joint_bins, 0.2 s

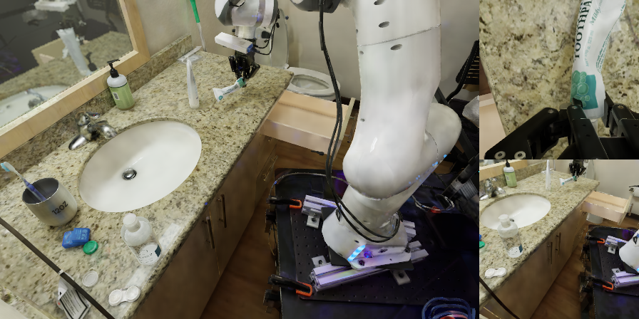R joints -51 29 -14 -100 18 122 53, 554 319 71, -13 10 -99, 61 79 0, 24. Camera -356 276 608, 68 4 -73, 6 -100 0

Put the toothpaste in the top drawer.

104 131 127 127 127 129 108 0
